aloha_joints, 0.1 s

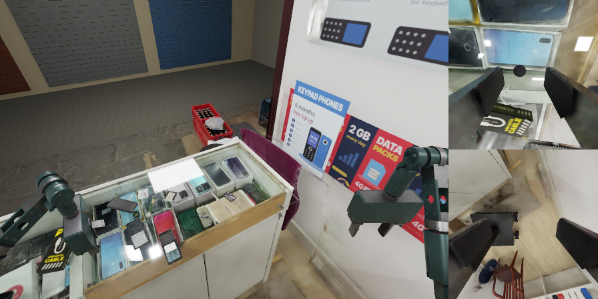R joints -70 72 101 -112 16 135 -5, 469 -430 102, -2 -2 -100, -1 -100 2, 80. L joints -103 -65 118 -116 -31 114 21, 462 419 38, 0 0 -100, -86 -51 0, 48. Torso joints 210. Base. Camera 103 -2 688, 80 0 -60, 0 -100 0
[-1.804, -1.135, 2.052, -2.033, -0.540, 1.989, 0.368, 0.60, -1.221, 1.261, 1.759, -1.960, 0.279, 2.363, -0.082, 1.00, 0.210, 0.000, 0.000, 0.000]

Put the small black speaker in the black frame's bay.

[-1.804, -1.135, 2.052, -2.033, -0.540, 1.989, 0.368, 0.57, -1.221, 1.261, 1.759, -1.960, 0.279, 2.363, -0.082, 1.00, 0.210, 0.000, 0.000, -0.001]
